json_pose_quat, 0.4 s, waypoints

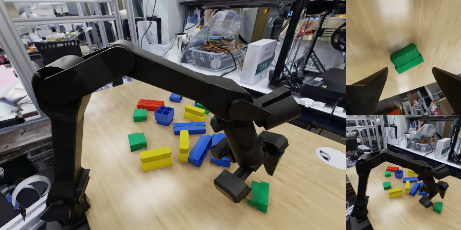R 396 -230 62, 27 -34 -90, 96 5 27, 79. Camera 110 -314 414, 44 71 -55, 84 -55 -4
{"arm": {"position": [0.396, -0.230, 0.062], "rotation": [0.222, 0.687, 0.691, -0.023], "gripper": 0.079}}

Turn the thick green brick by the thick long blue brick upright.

{"arm": {"position": [0.401, -0.230, 0.058], "rotation": [0.250, 0.487, 0.822, -0.156], "gripper": 0.086}}
